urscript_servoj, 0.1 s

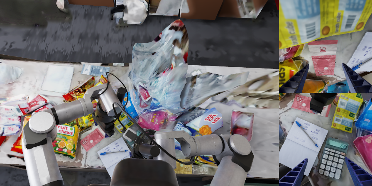R joints -67 -45 51 -138 -63 88 -51, 277 8 112, 24 43 -87, 87 -49 0, 84. L joints -89 49 -83 -87 95 91 78, 352 183 40, -18 19 -97, -73 -69 0, 76. Camera 71 -12 1100, 42 1 -91, 5 -100 1
servoj([-1.1684, -0.7850, 0.8948, -2.4151, -1.0950, 1.5301, -0.8908]) # right
rq_move(47) # right
servoj([-1.5586, 0.8528, -1.4524, -1.5111, 1.6511, 1.5912, 1.3527]) # left
rq_move(67) # left

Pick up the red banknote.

servoj([-1.1637, -0.7966, 0.8875, -2.4244, -1.0951, 1.5332, -0.8784]) # right
rq_move(46) # right
servoj([-1.5538, 0.8449, -1.4651, -1.5033, 1.6445, 1.5796, 1.3547]) # left
